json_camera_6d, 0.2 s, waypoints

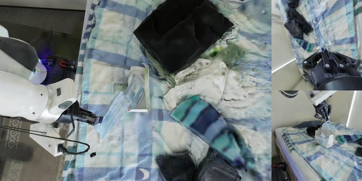R -126 95 601, 51 32 80, -78 -21 59, 5. Camera 969, 0 -15 -99
{"arm": {"position": [-0.126, 0.095, 0.601], "rotation": [-0.354, 0.924, -0.142, -0.782, -0.209, 0.587], "gripper": 0.005}}

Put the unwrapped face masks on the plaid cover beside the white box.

{"arm": {"position": [-0.164, 0.149, 0.598], "rotation": [-0.440, 0.893, -0.097, -0.716, -0.284, 0.638], "gripper": 0.000}}
